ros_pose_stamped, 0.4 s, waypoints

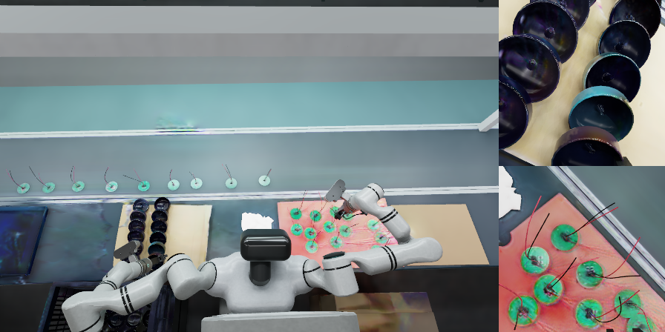R 270 -362 187, 15 -1 -99, 75 -65 12, 24. L 110 409 57, 33 -18 -93, 40 -86 31, 1. Camera -102 48 1338, 46 -2 -89, -2 -100 1
right_pose: {position: {x: 0.2695, y: -0.3616, z: 0.1867}, orientation: {x: 0.907, y: 0.415, z: 0.066, w: 0.034}}
right_gripper: {position: 0.0238}
left_pose: {position: {x: 0.1096, y: 0.4091, z: 0.0575}, orientation: {x: 0.955, y: 0.226, z: 0.140, w: 0.129}}
left_gripper: {position: 0.0011}

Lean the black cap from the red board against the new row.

right_pose: {position: {x: 0.2696, y: -0.3617, z: 0.1870}, orientation: {x: 0.907, y: 0.415, z: 0.066, w: 0.035}}
right_gripper: {position: 0.0241}
left_pose: {position: {x: 0.1125, y: 0.4092, z: 0.0565}, orientation: {x: 0.956, y: 0.222, z: 0.144, w: 0.129}}
left_gripper: {position: 0.0161}
